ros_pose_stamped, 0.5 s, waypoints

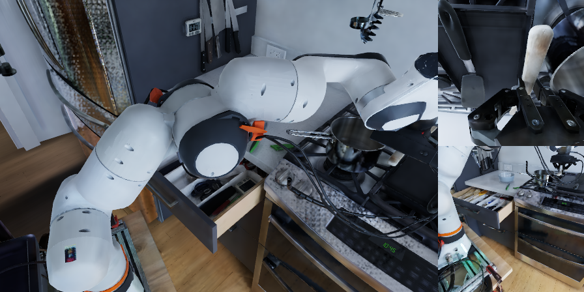R 835 -152 167, 47 11 -88, -25 97 -1, 21. Camera 77 -434 720, 37 65 -66, 87 -49 -1
pose: {position: {x: 0.8353, y: -0.1522, z: 0.1673}, orientation: {x: -0.123, y: 0.961, z: 0.024, w: 0.246}}
gripper: {position: 0.0210}

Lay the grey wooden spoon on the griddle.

pose: {position: {x: 0.8687, y: -0.1896, z: 0.1167}, orientation: {x: -0.127, y: 0.956, z: 0.035, w: 0.264}}
gripper: {position: 0.0000}
